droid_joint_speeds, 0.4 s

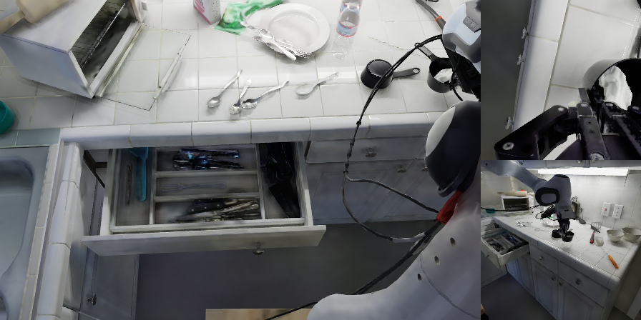R joints -32 31 3 -94 8 133 41, 636 -330 299, 18 6 -98, 95 27 19, 4. Camera -16 209 1165, 46 0 -89, -1 -100 -1

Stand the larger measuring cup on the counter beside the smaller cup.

[-0.10, 0.21, 0.00, 0.13, 0.02, 0.05, -0.13, 1.00]
